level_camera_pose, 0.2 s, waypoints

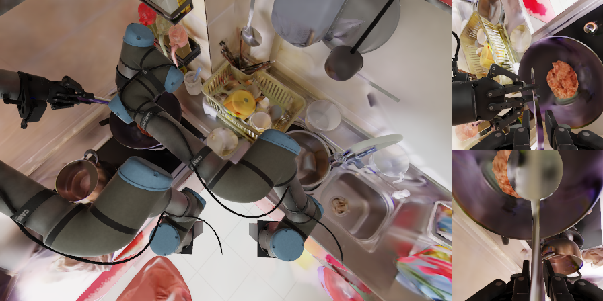R -392 732 404, -48 84 -23, 42 -1 -91, 20. L -459 636 373, 55 80 25, -73 60 -33, 22. Camera 1095, 0 96 29, 100 0 0
R402683351452584477542499409020 L385659343555580525427560467022

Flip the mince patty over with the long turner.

R402683351452584477542499409000 L386659343555580525427560467022
